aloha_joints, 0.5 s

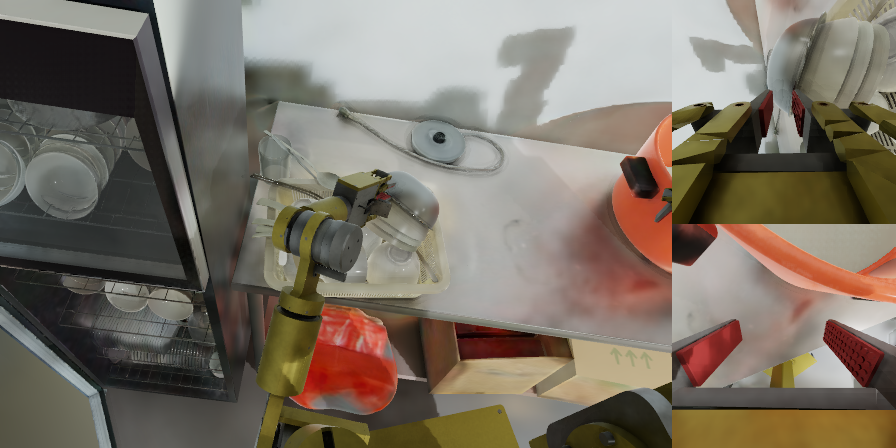R joints -58 83 -108 116 27 -143 -101, 410 -433 186, 0 1 -100, -71 -70 0, 83. L joints -103 -88 112 -119 -29 76 99, 570 177 218, 54 -64 -54, -46 31 -83, 22. Camera 38 465 939, 53 -20 -82, -20 -97 10
[-1.796, -1.536, 1.949, -2.082, -0.499, 1.331, 1.735, 0.26, -1.005, 1.446, -1.881, 2.027, 0.466, -2.494, -1.764, 1.00]

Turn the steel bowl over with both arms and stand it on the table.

[-2.142, -1.536, 2.156, -1.908, -0.527, 1.707, 1.634, 0.25, -1.002, 1.449, -1.883, 2.025, 0.465, -2.494, -1.761, 1.00]
